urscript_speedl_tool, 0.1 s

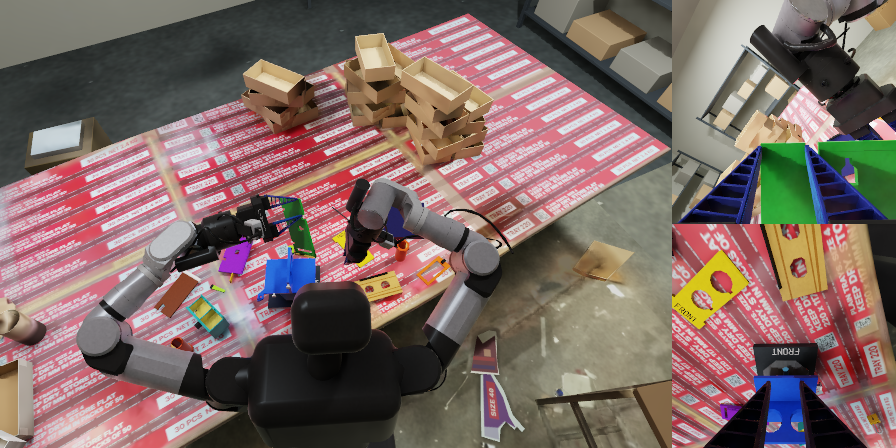R 4 1026 553, -21 98 -1, 3 0 -100, 30. L -121 806 582, 94 1 33, 20 77 -60, 43. Camera 1220, -2 83 55, 100 3 0

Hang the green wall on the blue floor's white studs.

speedl(in_tool([0.000, 0.000, 0.000, 0.00, 0.00, 0.00]), a=5) # right
rq_move(180) # right
speedl(in_tool([-0.101, -0.064, 0.034, 0.42, -0.23, -0.26]), a=5) # left
rq_move(255) # left
